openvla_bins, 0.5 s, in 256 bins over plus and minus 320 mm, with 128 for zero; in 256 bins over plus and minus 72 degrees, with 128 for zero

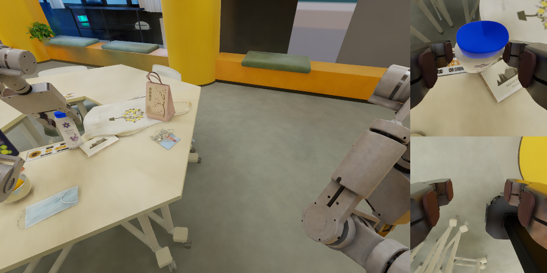R 448 282 618, 2 77 64, 2 64 -77, 101. L -671 -66 944, -15 35 93, 95 -20 23, 100. Base. Camera 677, -1 -78 -63

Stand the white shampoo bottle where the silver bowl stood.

128 128 128 128 128 128 255 128 130 127 127 124 124 252 128 128 128
